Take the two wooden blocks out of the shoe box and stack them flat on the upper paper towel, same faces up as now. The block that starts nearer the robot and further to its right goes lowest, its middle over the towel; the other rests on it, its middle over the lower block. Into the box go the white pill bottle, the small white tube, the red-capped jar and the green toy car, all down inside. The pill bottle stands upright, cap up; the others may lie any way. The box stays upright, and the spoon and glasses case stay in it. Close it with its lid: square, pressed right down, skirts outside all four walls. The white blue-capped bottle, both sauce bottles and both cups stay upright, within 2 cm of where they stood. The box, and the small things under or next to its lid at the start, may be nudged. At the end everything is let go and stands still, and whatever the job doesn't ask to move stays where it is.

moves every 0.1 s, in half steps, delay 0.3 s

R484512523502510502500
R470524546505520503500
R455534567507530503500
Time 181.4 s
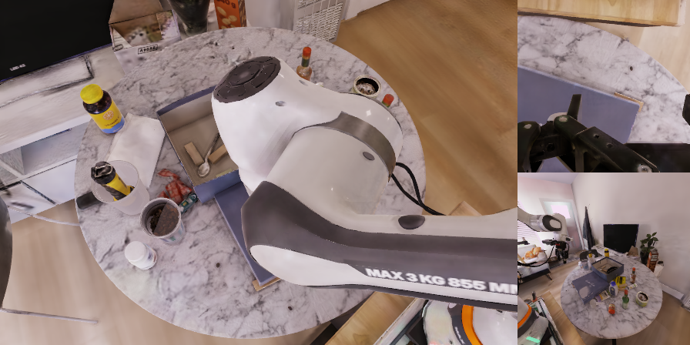C563 R515644285525594479430502428088e596531250

R454538583509536503500
R454540594509538503500
R458540595509536503500
R460540595509536503500
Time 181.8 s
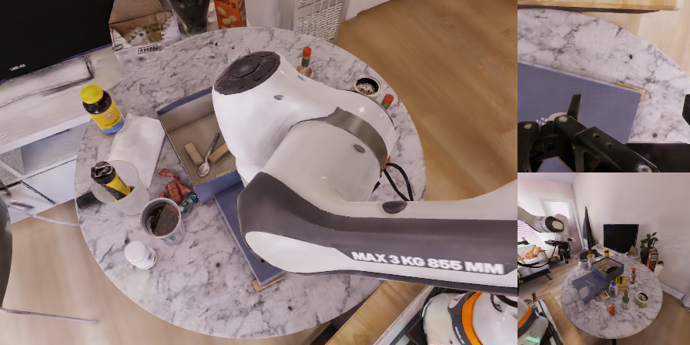C563 R511646290522595479425502434088e593531253

R460538595511538502500
R462538592510538500500
R460538593510538500492
R460538595509538503492
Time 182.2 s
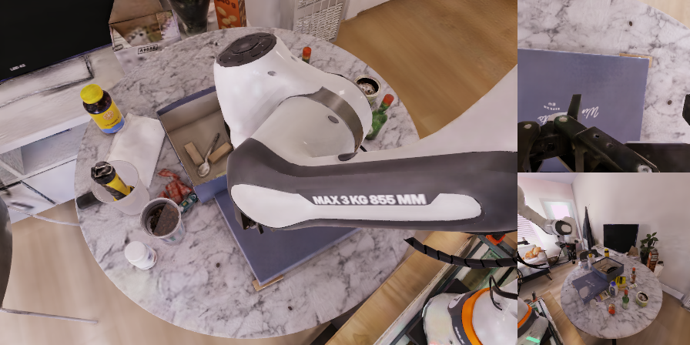C563 R506652302515597479414502449088e586531260

R460538593509536503494
R462538594507538503484
R462538594507538503484
R463538590505536503488
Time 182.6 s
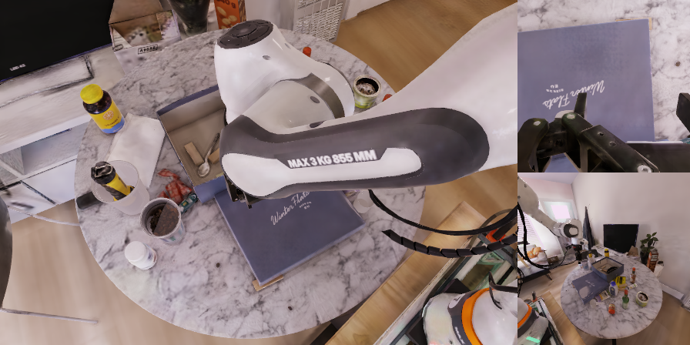C563 R500657314510598481406503465080e580533267

R462538592505538503482
R462540592505538503484
R461538588503538504484
R459538589503538504482
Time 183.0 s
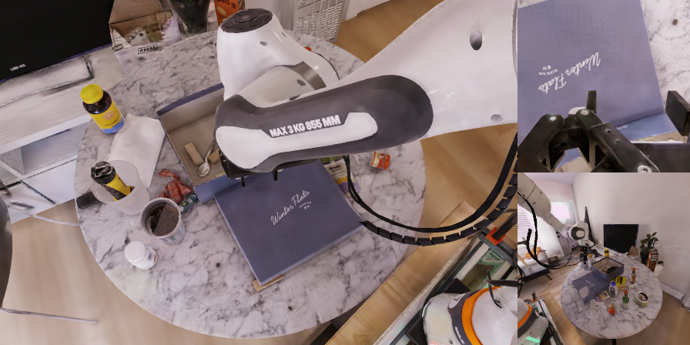C563 R495662327504598482402501482064e574536275

R457540591501540506490
R457538587501538506492
R457540587499540506500
R457540589499540506500
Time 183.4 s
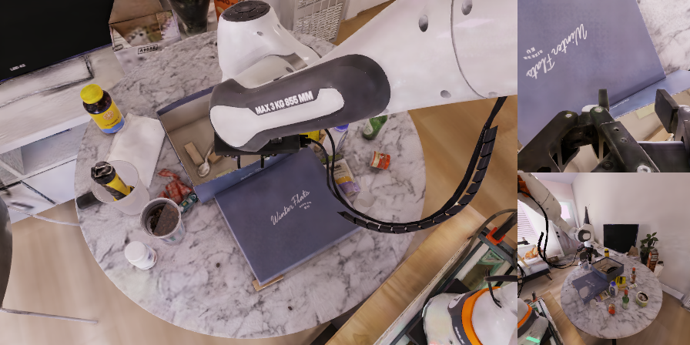C563 R490667339499599484400499500042e569540283

R457538587497540509500
R457538591497540509500
R458538593497540509500
R461536588497538507500
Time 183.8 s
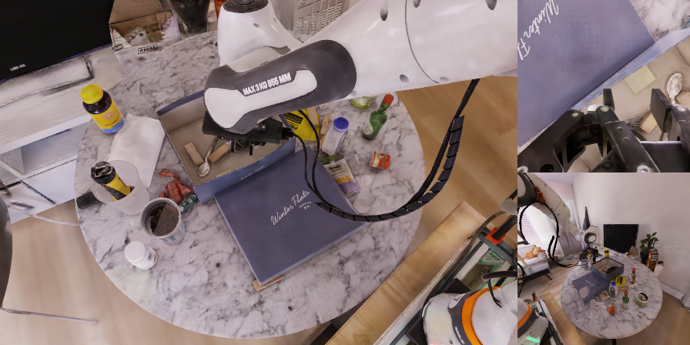C563 R485672351494599485402497518038e564545290

R459540589497540509500
R457546587497544509500
R462542574497538509500
R463552566496540509500
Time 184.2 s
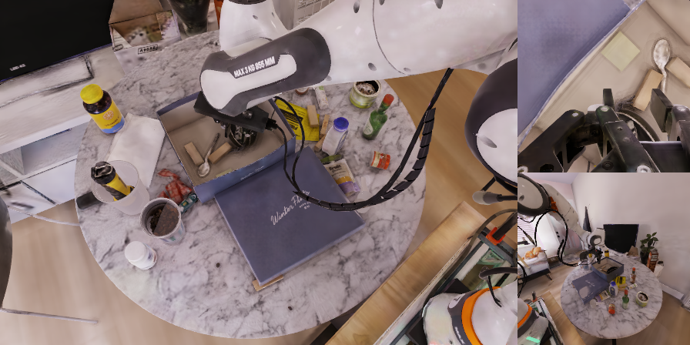C563 R480677363488598487407493535038e560552297

R466556557496538509500
R466558551495538507500
R476542537495528505500
R483540521495524505500
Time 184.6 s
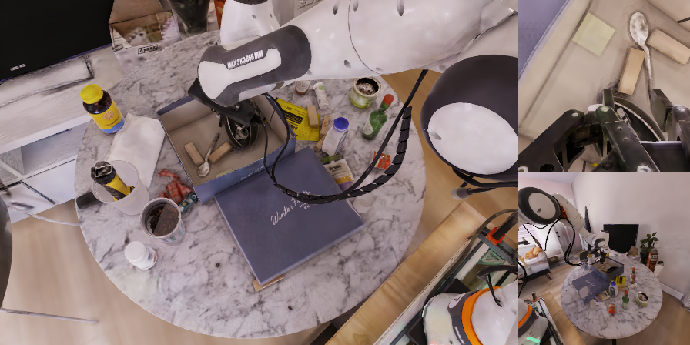C563 R476683373482598489415490552038e556559303

R488536512497522505500
R493534505497520505500
R494532503497518505500
R496528501497516505500
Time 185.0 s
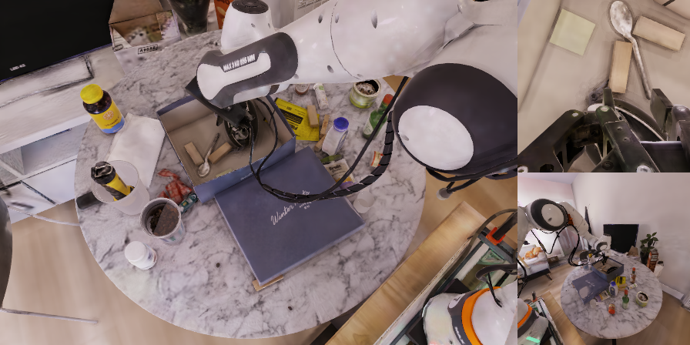C563 R473690377478597489423490563039e553565307

R496524499499516504500
R495522497499514504500
R495522495497514505500
R497520492497512505500
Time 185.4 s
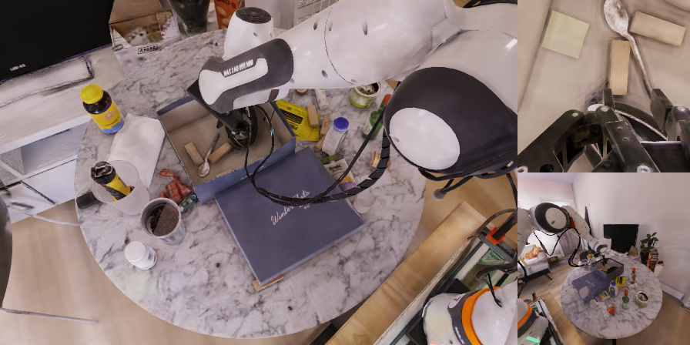C563 R472694378476597490427489568039e552567308

R499516494498510502500
R501510494498508502500
R501504494498506502500
R501502494498506502500
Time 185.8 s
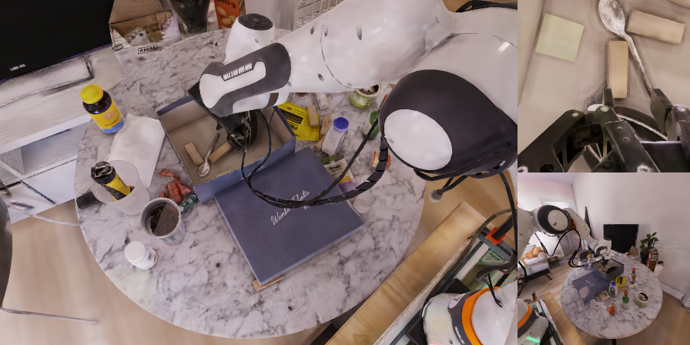C563 R472697378474596491431488571039e551569309

R501502494498506502500
R501502494
R503502493
R503500495
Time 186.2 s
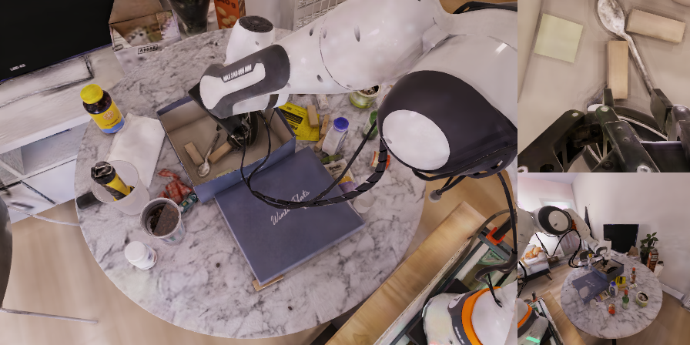C563 R471698378474596491431488572039e551569309

R504498497
R504496497
R504496499
R502496498
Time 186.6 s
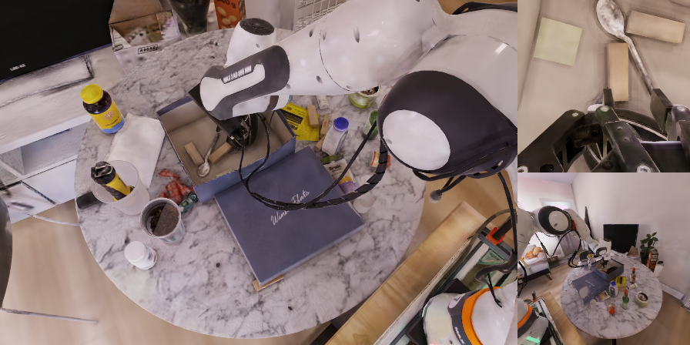C563 R471699378473596491433488573039e551569309

R502496498
R502494498
R502496498
R502496498
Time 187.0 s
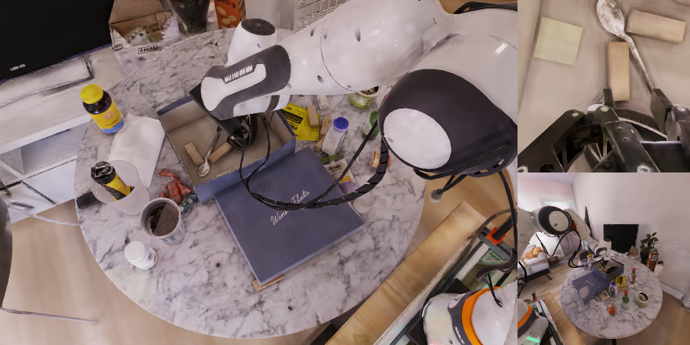C563 R472699378473596491433488574039e551569309

hold
hold
hold
hold
hold
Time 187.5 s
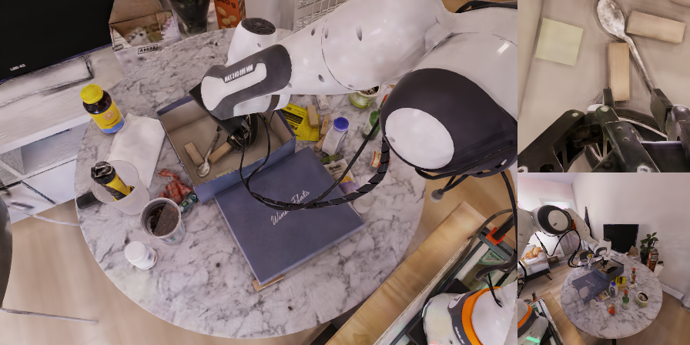C563 R472698377473596491433488574039e551569309

R480524502
R460546503502500502500
R450560505
R454578504
R462584505
R473572509
R480564512
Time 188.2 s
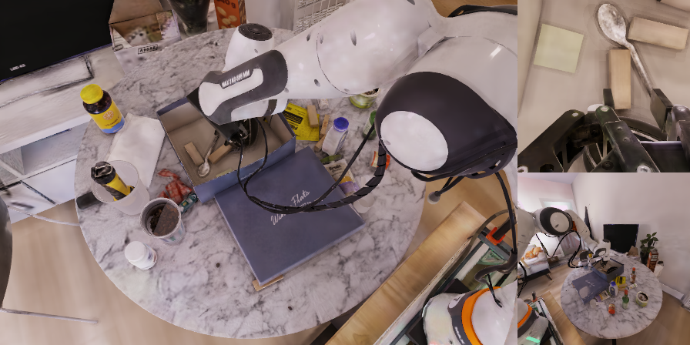C563 R470700376473596491433488573039e551570309

R484552513
R484540513
R484536511
R484534511
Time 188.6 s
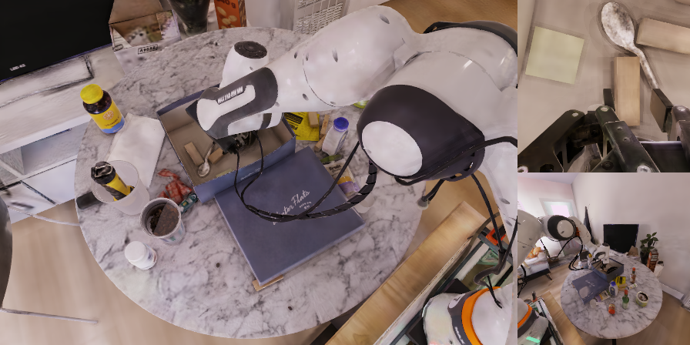C563 R468710374473596491433488573039e547576311

R484534511
R486534511
R486534513
R488534510
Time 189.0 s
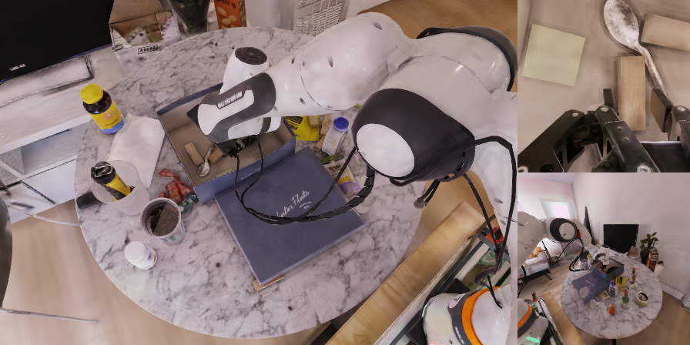C563 R468714374473596491434488574039e547579312

R490534510
R488528510
R488524510
R486518513
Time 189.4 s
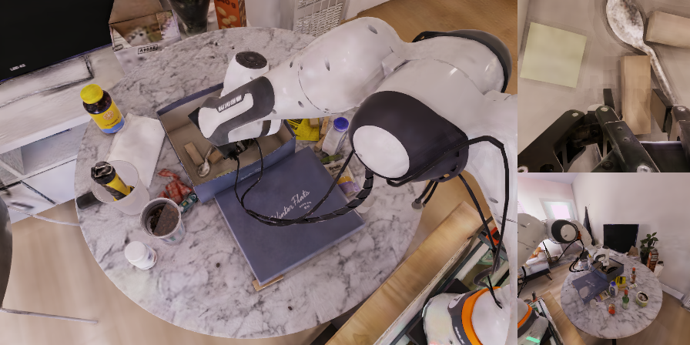C563 R468716374473596491434488574039e546580312

R486516513
R486516513
R486516513
R488516510
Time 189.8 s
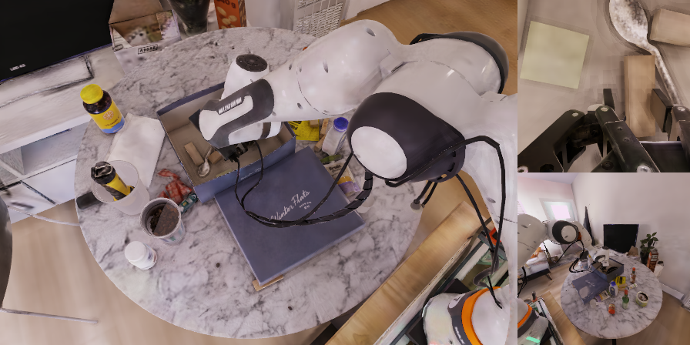C563 R468718374473596491434488574039e546581312

R491512508
R496512501
R500508498
hold
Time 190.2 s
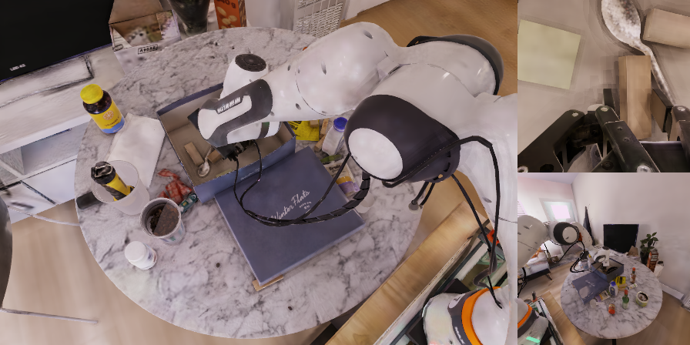C563 R467718375472596492434487574039e546583313

R500494500
R502494498
R502494498
R504494497
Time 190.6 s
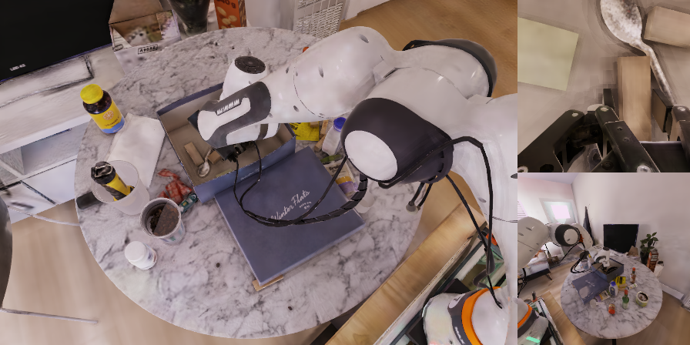C563 R466720375472596492433487573039e545585313

R504494499
R504494499
R504494499
R504494499
R504496499
R504496499
R504498497
R506498497
R506500497
R506500497
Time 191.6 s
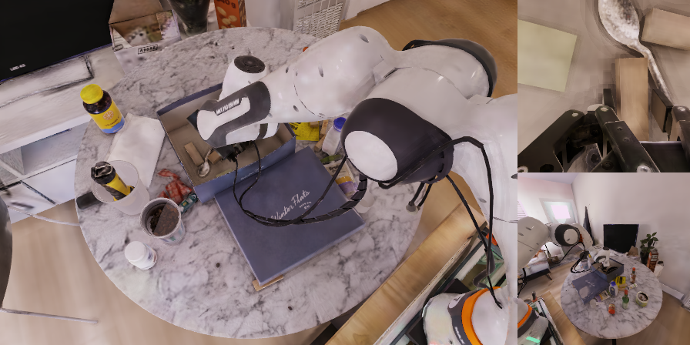C563 R466720376472596492434487573039e545584313

R505500495
R503500495
R501498496498500500462
R502498498500500500462
R500498498500500500465
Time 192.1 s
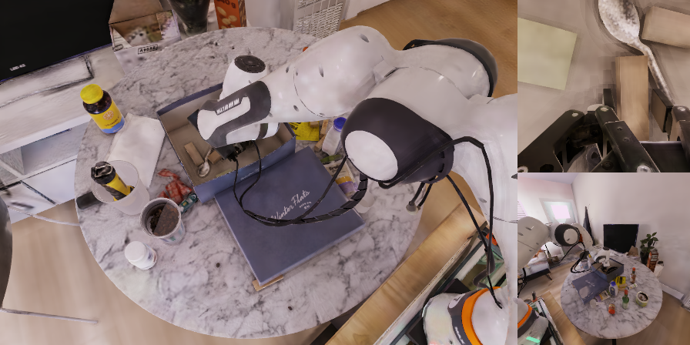C563 R466720376472596492434487574039e545584313

R500500498500500500475
R500500500500500500475
R500500500500500500475
hold
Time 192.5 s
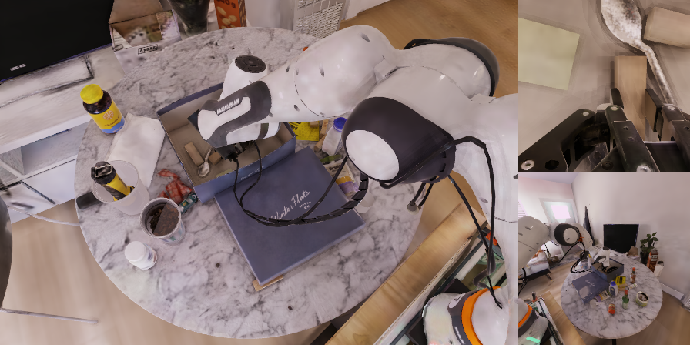C563 R466720375472596492434487574026e545584313

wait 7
R499486494
R499470486
R495454481
R492444477
R489428473
R488418470
R479396463
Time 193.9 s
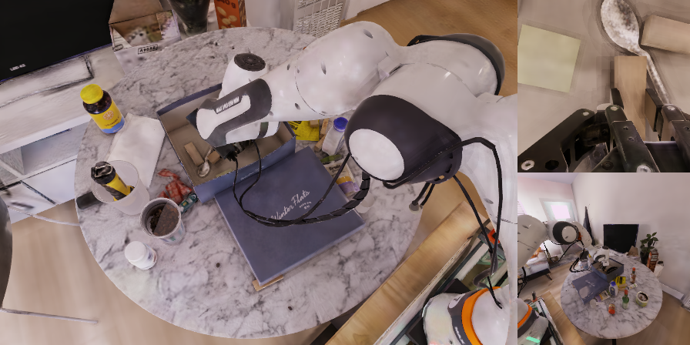C563 R466716374472596492433486573026e546581312

R470376459
R454362459
R445354463
R427374481502508498490
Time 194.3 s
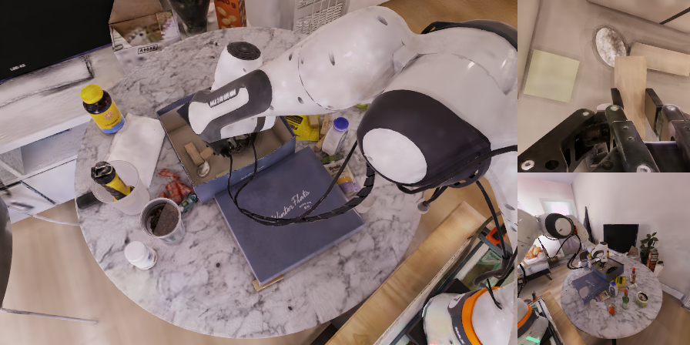C563 R463706371471595492432486572026e546574308

R413396499506512499490
R402436518513522504490
R397468529518530507490
R406492533518532509490
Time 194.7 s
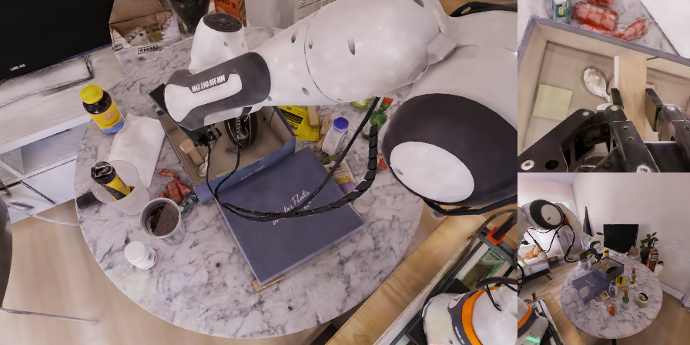C563 R452682365470595492434485573025e547564299

R401518536518528509490
R397538535516524509490
R397546535516520507490
R413544534513516506490
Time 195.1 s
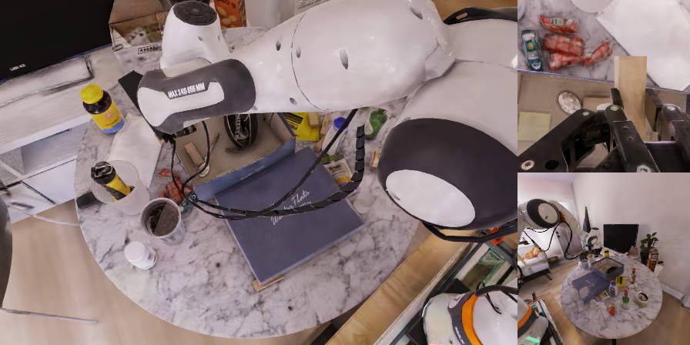C563 R441673365466594499442480579025e545563295

R432550528511512504490
R449552523509508504490
R463552521507506503490
R469550518507504503490
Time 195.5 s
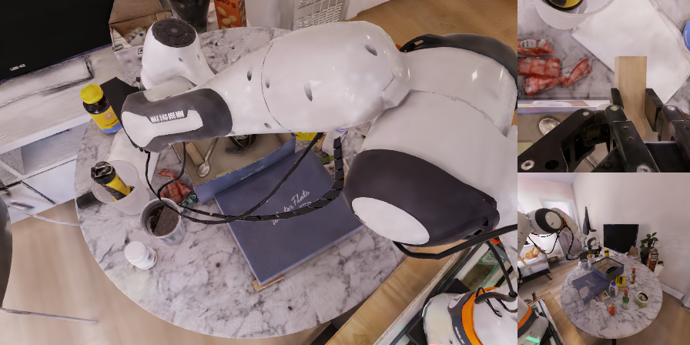C563 R429677366463593507450474583025e538570294

R470544515507504503490
R470538514507504503490
R470534512505504503490
R471530509505504503490
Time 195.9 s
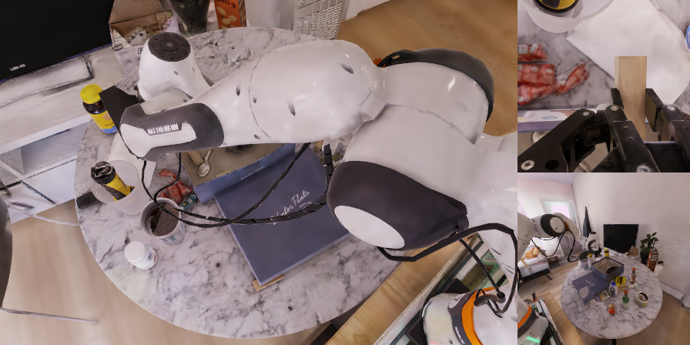C563 R427683366463593509451473583025e535575294

R472530511505504503490
R473530511505504503490
R473526511505504503490
R476520512505504503490
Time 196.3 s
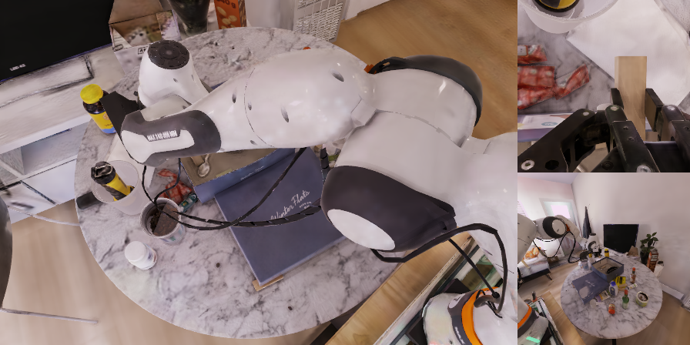C563 R426686366463593509451473583025e534577295

R476516512505504503490
R478512512505504503490
R478512512505504503490
R480514512505504503490
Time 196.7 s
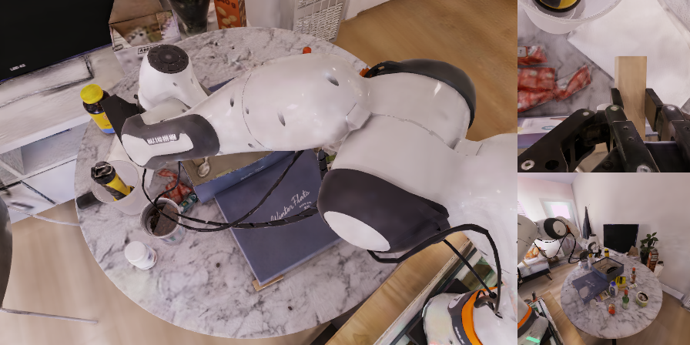C563 R425688365464593509451473583025e533579295

R482514511505504503490
R487512508
R491506504
R496500501
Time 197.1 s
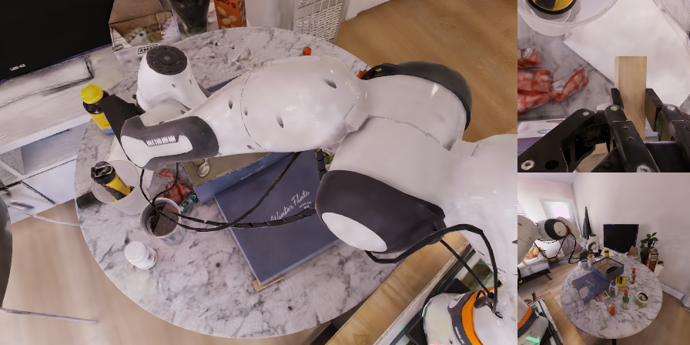C563 R424689366463592510453472583025e532580295

R498496500
R502494500
R504496499
R506498497
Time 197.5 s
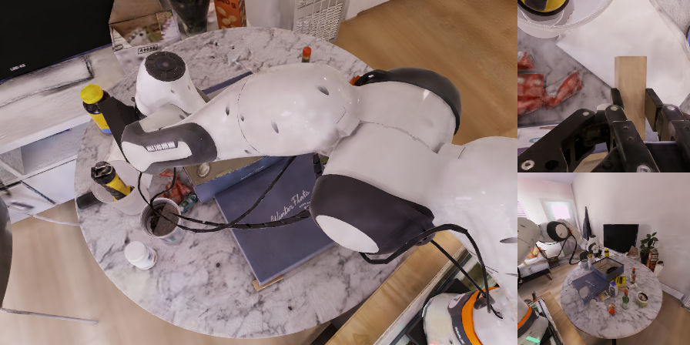C563 R423691367462592512454470583025e531583295

R506500497
R506500497
R506500497
R506498497
R506498497
R506498497
R506498497
R506498497
R504498497
R504498497
R504498497
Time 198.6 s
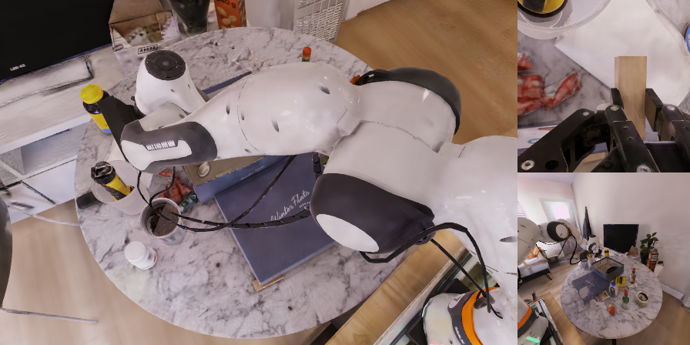C563 R422690367462592512454470584025e532583296

R502498498
hold
hold
hold
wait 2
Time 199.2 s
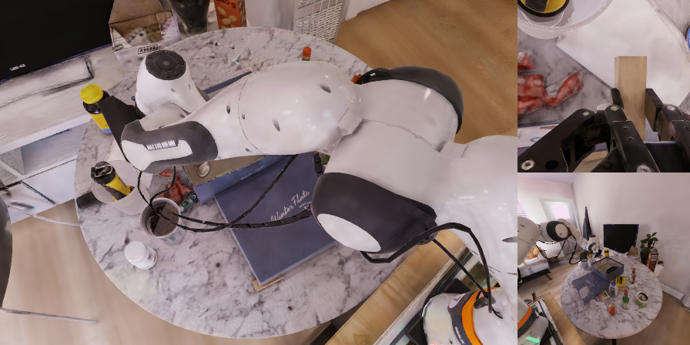C563 R423690367462592512454470584025e532582295

R477518506502488502490
R453536510502478502490
R442544516503474504490
R437568521505474505490
R435586524505472507490
R443584520505476505490
R445586520505482505490
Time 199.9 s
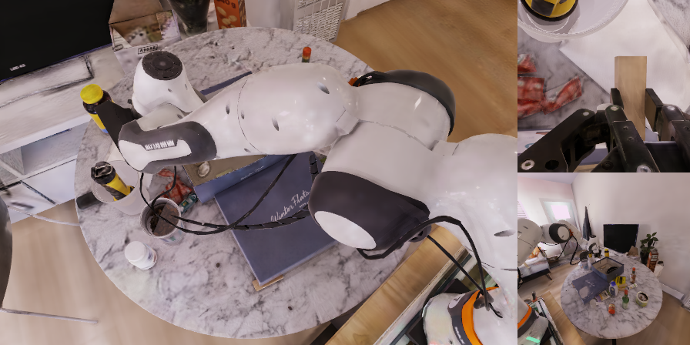C563 R420691366462592509448470580025e531584297

R447580522503488506490
R453566519503492506490
R458560514503494506490
R465554510503496504490
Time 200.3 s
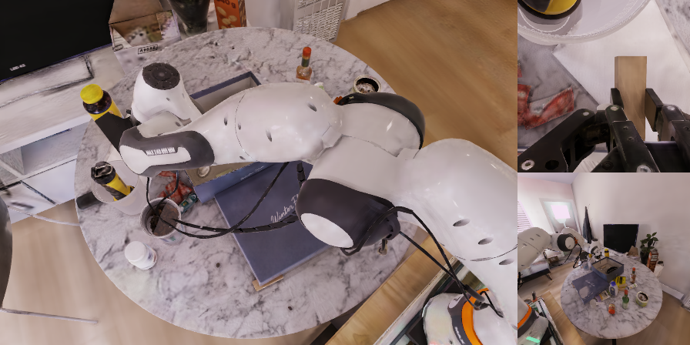C563 R414703367460591506439468572025e529599300

R473548507
R480542502
R486536499
R489532494
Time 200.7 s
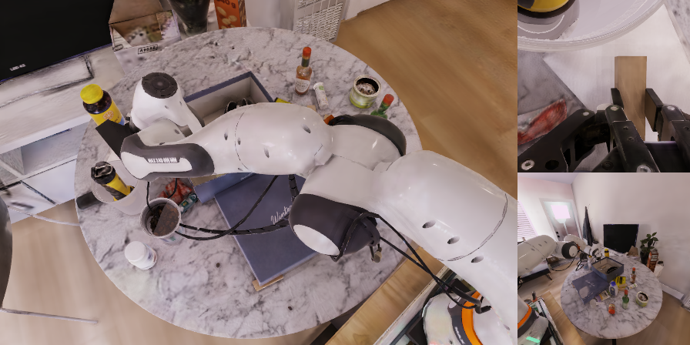C563 R410710368459591505437467571025e528611301

R492528491
R492528491
R492526491
R493524493
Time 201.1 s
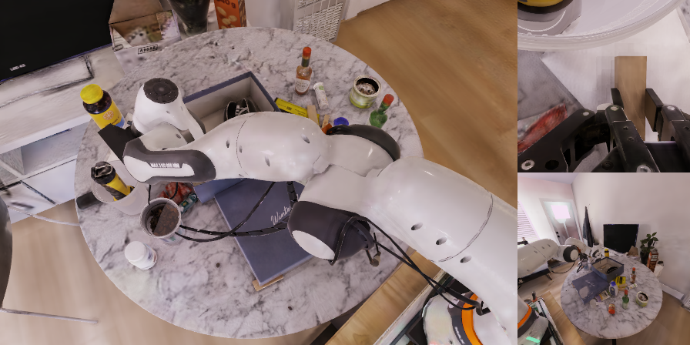C563 R410714368459591505437467570025e528617301

R491520496
R491516497
R491514497
R489514498
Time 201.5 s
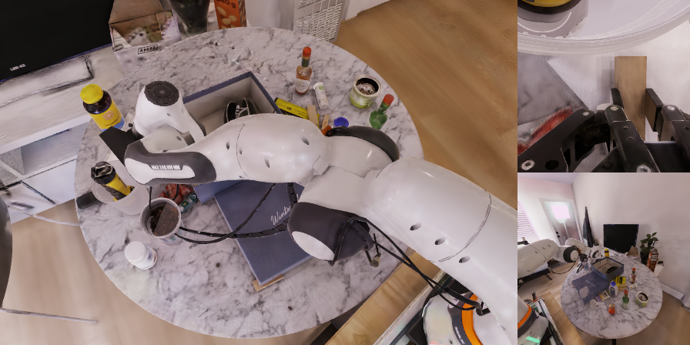C563 R410716367459591504437468571025e528618301

R489514498
R492512499
R492510501
R494504503
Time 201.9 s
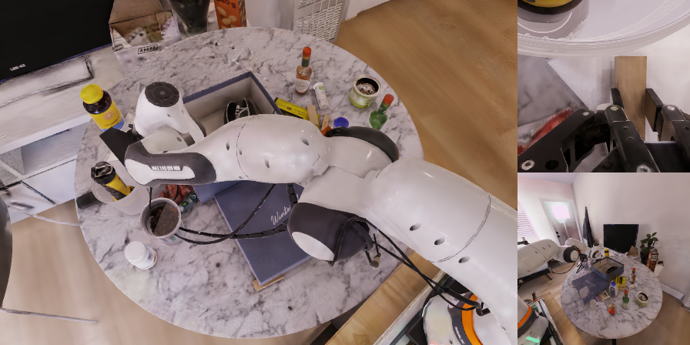C563 R410716367459591505437468571025e528618300

R497500505
R499496504
R501496504
hold
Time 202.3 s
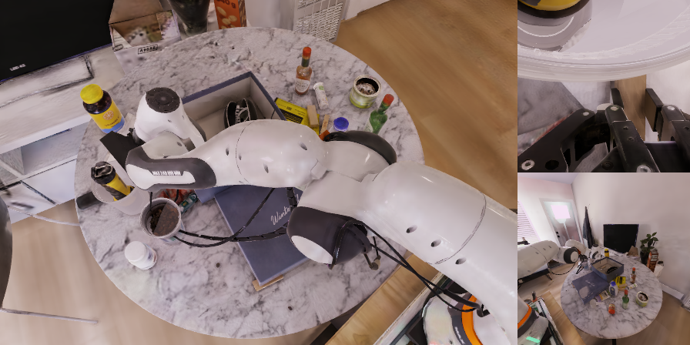C563 R409718366458591506437466570025e528620300

hold
hold
hold
R501502496
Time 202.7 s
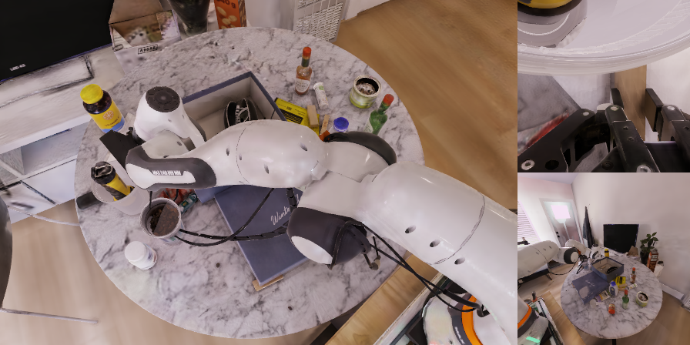C563 R409717367457590506437465570025e528621300

hold
hold
hold
hold
R502500500500500500516
